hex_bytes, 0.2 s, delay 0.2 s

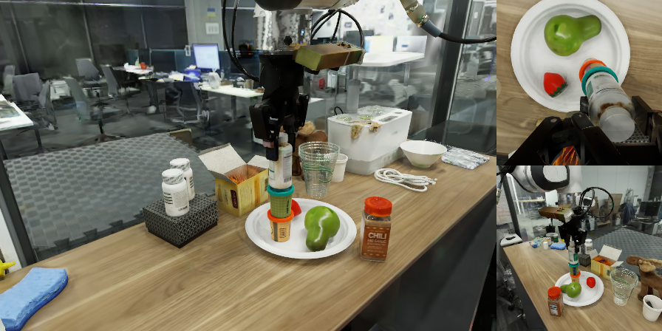R 50 191 542, -1 100 0, -65 -1 -76, 43. Camera 376, -1 37 93, 100 4 0

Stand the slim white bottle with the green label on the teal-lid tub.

80380380080080A7F1479
